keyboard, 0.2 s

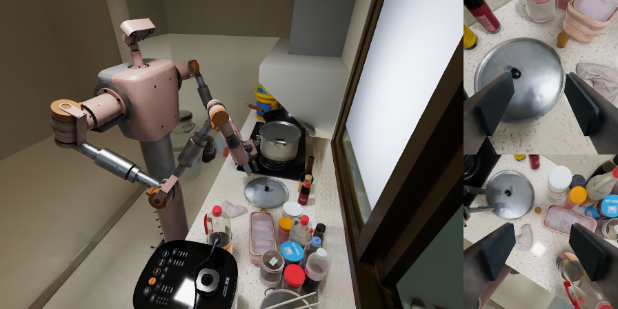R 56 556 731, 39 92 12, 28 0 -96, 54. L 109 749 938, 41 80 -44, -79 7 -61, 50. Camera 907, 0 56 83, 100 0 0

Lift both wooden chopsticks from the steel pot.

R> x1 L> a22 r21 s4 i2 e7 j1
